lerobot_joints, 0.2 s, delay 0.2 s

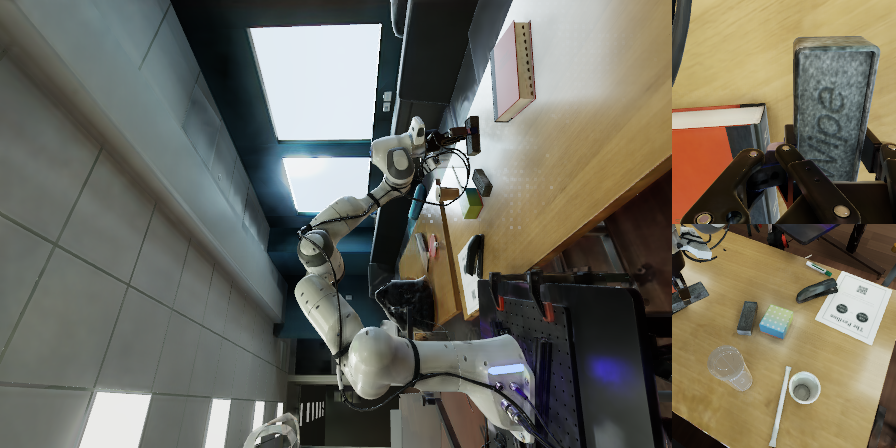R joints 34 52 -17 -92 18 151 16, 692 227 101, 18 0 -98, 13 99 2, 50. Camera 207 -832 514, 16 99 4, 0 4 -100
{"j1.pos": 34.0, "j2.pos": 52.5, "j3.pos": -16.9, "j4.pos": -91.7, "j5.pos": 17.9, "j6.pos": 151.2, "j7.pos": 15.6, "grip.pos": 57}

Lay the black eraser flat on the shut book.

{"j1.pos": 28.4, "j2.pos": 53.5, "j3.pos": -17.3, "j4.pos": -86.2, "j5.pos": 16.8, "j6.pos": 144.8, "j7.pos": 10.4, "grip.pos": 11}
